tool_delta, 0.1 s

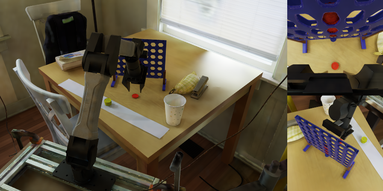R -40 679 982, 8 90 42, 98 0 -19, 53. Camera 726, 0 59 81, 100 0 0

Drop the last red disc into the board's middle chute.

R494498508500497500501
